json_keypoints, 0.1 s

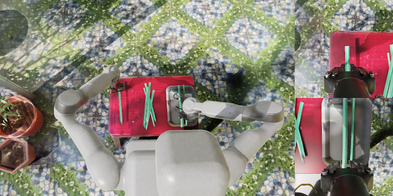R 320 -171 88, -1 0 -100, 4 -100 0, 28. L 524 260 60, 0 -1 -100, 7 -100 1, 13. Camera 47 56 1433, 29 0 -96, -2 -100 -1
{"right": {"points": [320.7, -170.6, 207.9, 318.9, -146.4, 87.9, 321.1, -194.8, 87.9]}, "left": {"points": [523.8, 261.4, 180.2, 525.1, 243.4, 60.4, 522.7, 276.1, 60.0]}}

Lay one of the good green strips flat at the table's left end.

{"right": {"points": [320.9, -170.4, 208.0, 319.0, -146.5, 88.0, 321.2, -194.7, 88.0]}, "left": {"points": [524.0, 287.9, 174.6, 524.0, 275.1, 54.6, 523.0, 300.8, 54.6]}}
